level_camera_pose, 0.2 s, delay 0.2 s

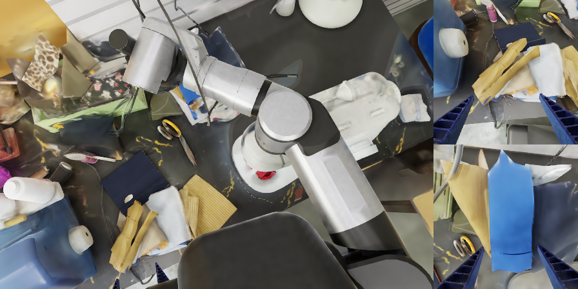R -79 808 330, 8 95 29, 87 -21 45, 84. L -200 862 -171, -29 63 72, 93 0 37, 103. Camera 974, 0 98 18, 100 0 0
R480702332508595529587479545084 L450716207471563572593500537103

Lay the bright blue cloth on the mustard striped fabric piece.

R481705333509596528587479545060
